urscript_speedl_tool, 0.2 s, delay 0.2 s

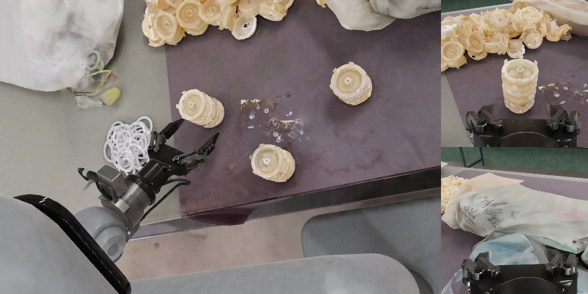R 202 624 244, -39 59 71, 88 2 47, 88. L -496 815 236, 36 57 74, 90 -1 -43, 88. Camera 848, -47 86 20, 88 48 0

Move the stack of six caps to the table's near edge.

speedl(in_tool([0.000, 0.000, 0.000, 0.00, 0.00, 0.00]), a=5) # right
rq_move(0) # right
speedl(in_tool([-0.001, 0.000, 0.033, 0.00, 0.00, 0.00]), a=5) # left
rq_move(0) # left
